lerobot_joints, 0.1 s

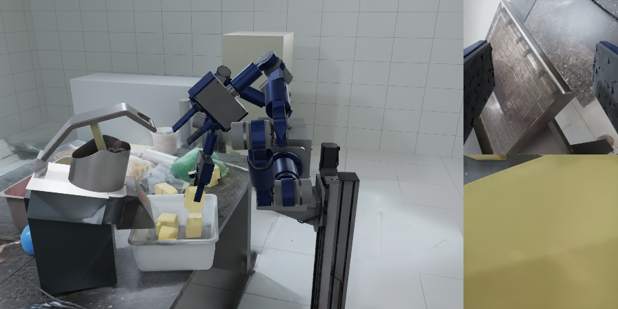R joints 25 90 142 95 -82 48 73, 395 -96 243, 26 7 -96, 27 -96 1, 67. L joints -85 50 0 -108 -122 110 -4, 352 357 651, 74 12 -66, -57 -38 -72, 52. Torso joints 679. Base. Head -24 42. Camera 151 1434 985, 6 -94 -34, -100 -6 0
{"right_j1.pos": 24.9, "right_j2.pos": 89.8, "right_j3.pos": 142.0, "right_j4.pos": 95.0, "right_j5.pos": -81.6, "right_j6.pos": 47.8, "right_j7.pos": 73.1, "right_grip.pos": 78, "left_j1.pos": -85.1, "left_j2.pos": 50.0, "left_j3.pos": -0.4, "left_j4.pos": -108.1, "left_j5.pos": -122.2, "left_j6.pos": 109.9, "left_j7.pos": -4.1, "left_grip.pos": 60, "t1.pos": 679.0, "forward.pos": 0.0, "left.pos": 0.0, "turn_left.pos": 0.0, "pan.pos": -24.0, "tilt.pos": 41.9}

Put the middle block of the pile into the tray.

{"right_j1.pos": 24.8, "right_j2.pos": 91.2, "right_j3.pos": 143.1, "right_j4.pos": 95.6, "right_j5.pos": -81.9, "right_j6.pos": 47.6, "right_j7.pos": 71.6, "right_grip.pos": 73, "left_j1.pos": -85.1, "left_j2.pos": 50.0, "left_j3.pos": -0.4, "left_j4.pos": -108.1, "left_j5.pos": -122.2, "left_j6.pos": 109.9, "left_j7.pos": -4.1, "left_grip.pos": 61, "t1.pos": 679.0, "forward.pos": 0.0, "left.pos": 0.0, "turn_left.pos": 0.0, "pan.pos": -23.9, "tilt.pos": 41.9}
